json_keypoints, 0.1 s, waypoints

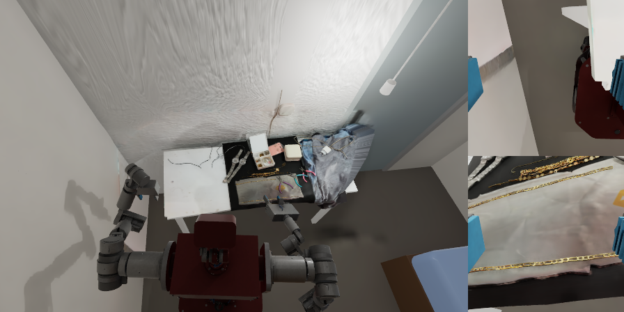R 400 -264 79, 82 29 -49, 16 -94 -30, 74. L 365 393 119, -1 2 -100, 1 -100 -2, 74. Camera -122 -37 1321, 54 -1 -84, 2 -100 3
{"right": {"points": [301.9, -298.9, 138.4, 392.7, -219.4, 93.3, 407.3, -307.7, 64.8]}, "left": {"points": [366.3, 390.8, 238.9, 365.1, 346.4, 117.9, 364.5, 440.4, 119.9]}}

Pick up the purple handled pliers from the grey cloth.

{"right": {"points": [346.8, -297.4, 141.7, 430.9, -217.6, 85.3, 446.5, -306.9, 60.5]}}
